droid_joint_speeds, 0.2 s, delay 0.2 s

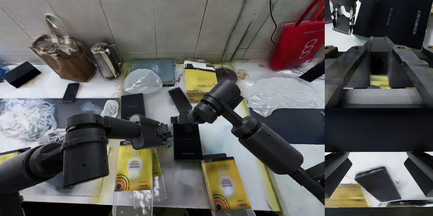R joints -37 80 34 -70 33 83 -136, 547 -188 40, 35 1 -94, -3 100 0, 69. L joints -125 -114 155 -77 -18 83 1, 441 -102 134, 22 -43 -87, -95 -29 -10, 0. Camera 288 -99 635, 49 4 -87, 4 -100 -3

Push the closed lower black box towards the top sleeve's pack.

[-0.04, -0.05, -0.03, -0.21, 0.02, 0.13, 0.14, 0.10, -0.04, 0.05, -0.07, -0.16, -0.11, 0.19, -0.01, 1.00]
